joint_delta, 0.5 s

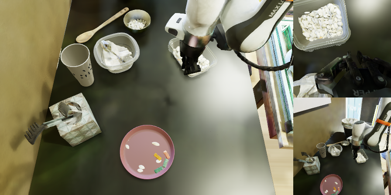R joints 2 13 6 -149 -4 164 -7, 437 69 122, 1 1 -100, -32 95 0, 23. Camera 537 537 817, 4 -45 -89, -100 -8 0

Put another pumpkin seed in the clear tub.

R581577492591508484662501
